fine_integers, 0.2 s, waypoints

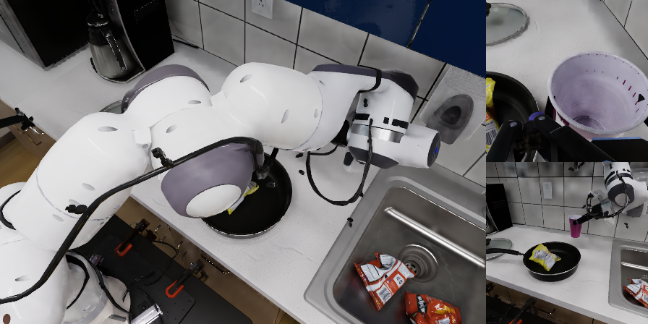R 640 -158 179, 17 85 -50, 98 -19 1, 82. Camera 38 -383 887, 47 33 -82, 58 -82 0
64047,-15849,17880,-17584,-14499,-10238,8245

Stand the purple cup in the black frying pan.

64136,-15991,17933,-17564,-14547,-10148,8256
